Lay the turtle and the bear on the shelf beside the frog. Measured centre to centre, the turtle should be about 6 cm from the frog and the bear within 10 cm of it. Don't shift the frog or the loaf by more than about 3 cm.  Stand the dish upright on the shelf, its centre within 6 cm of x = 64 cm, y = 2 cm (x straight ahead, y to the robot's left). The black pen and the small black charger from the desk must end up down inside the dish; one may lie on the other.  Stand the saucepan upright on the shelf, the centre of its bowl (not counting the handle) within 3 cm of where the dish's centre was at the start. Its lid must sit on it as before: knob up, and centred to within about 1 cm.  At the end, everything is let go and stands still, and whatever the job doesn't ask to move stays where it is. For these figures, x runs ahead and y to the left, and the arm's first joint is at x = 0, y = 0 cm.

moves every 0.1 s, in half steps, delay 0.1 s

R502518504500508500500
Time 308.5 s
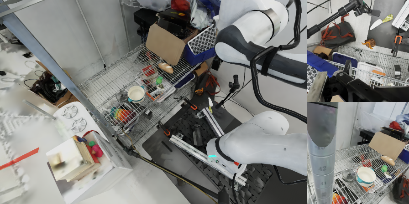C563 R585628364528595512445527421089e621555249

R501536508502516502500
R503564516504528504500
R504586524504538506500
R506580523504534504500
R506584523504536506500
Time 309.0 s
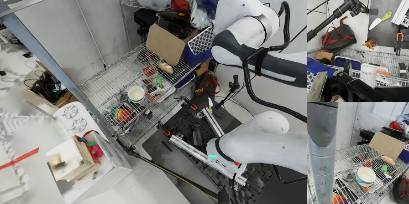C563 R586637366529595509433527430089e618553253

R504588524504538506500
R505574520504534506500
R505582520504536506495
R504586522505540508495
R503576518505534508500
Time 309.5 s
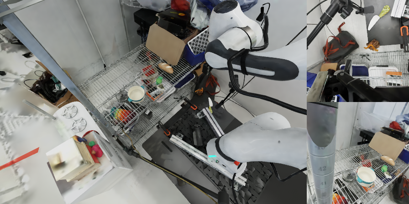C563 R587650370528596506420527447084e612550261

R503582518503538508500
R503588520503540508500
R503576518503536508500
R503582518503538508500
R505588520503540508500
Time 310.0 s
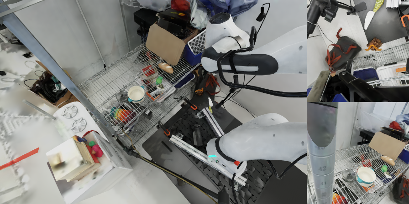C563 R587664374526596502409525466084e607548271

R503576518504534506500
R505582518504536506500
R503588520504540506500
R503574518504536506500
R505582520504538506495
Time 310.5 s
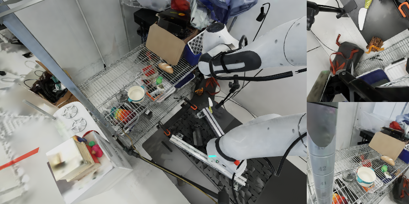C563 R588679377524597499404523487084e601547283

R504586524503540508495
R504572524504536506500
R506578526504538506500
R506582530504540506500
R504572528504536506500
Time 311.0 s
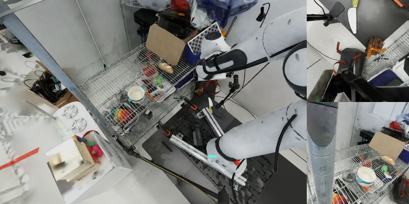C563 R588692380519598496402520509079e597549296

R504572526504534504500
R504564524504530504500
R504556522504528504500
R505548520502524504500
R505536516502520502500
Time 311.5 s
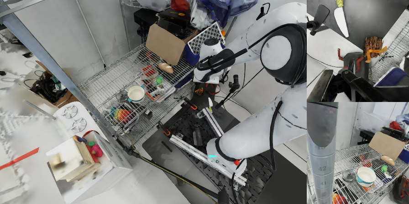C563 R589704383516598494405517526079e593553307

R503530514502516502500
R503524512502514502500
R503522510502514502500
R503522510502514502500
R503522510502514502500
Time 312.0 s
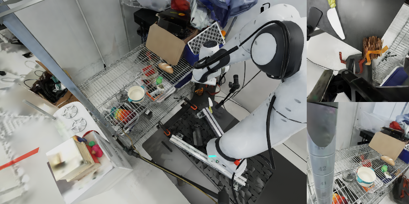C563 R589708384516599494407517533079e591555313

R503522510502512504500
R503516508502510502500
R503510508502508502500
R504506506502506502500
R502502504
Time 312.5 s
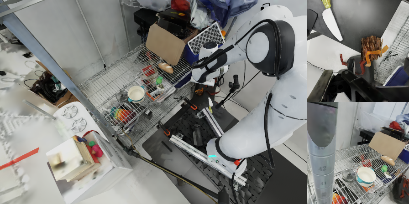C563 R589711385515599493408516536079e590557315

R502502504
hold
hold
hold
hold
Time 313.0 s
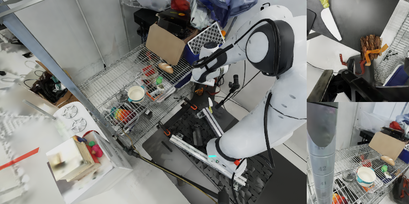C563 R589711386514599494409515538079e590557316

hold
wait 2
R504522496500502500500
R508546497500504500500
R513572493500508500500
R515588491500510500500
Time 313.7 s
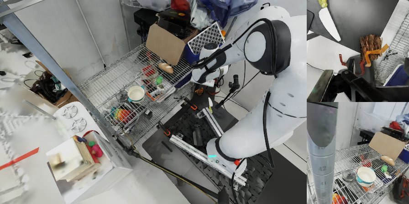C563 R590715386513599494409515540079e590559319

R513570493500508498500
R510558497
R508546503
R506532504
R506524504
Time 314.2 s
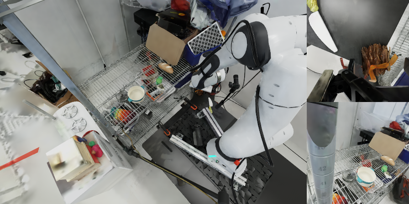C563 R591727384513599493411515542079e587564327

R504514504
R504508504
R502502502
hold
R502500500500500500460
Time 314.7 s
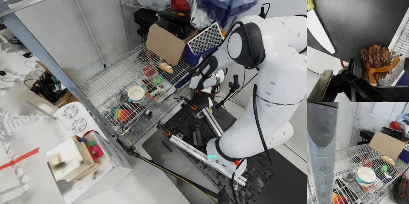C563 R592729384514599493411515543079e587566329

R502500500500500500460
R502500500500500500460
R502500500500500500460
R502500500500500500460
R502500500500500500462
